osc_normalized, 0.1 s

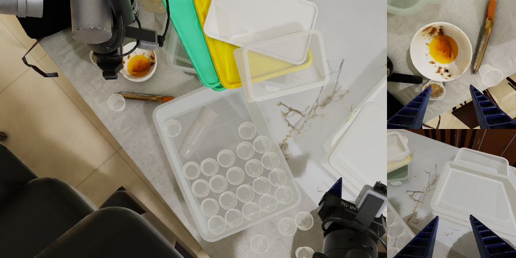R 430 -252 176, 76 21 -61, 33 -94 9, 55. L 297 341 80, -3 -3 -100, -70 -72 4, 67. Camera 204 -4 965, 11 10 -99, 68 -74 0

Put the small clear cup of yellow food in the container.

[0.000, 0.000, 0.000, 0.000, 0.000, 0.000, -0.07, -0.007, 0.103, 0.008, 0.012, -0.012, -0.013, -0.32]
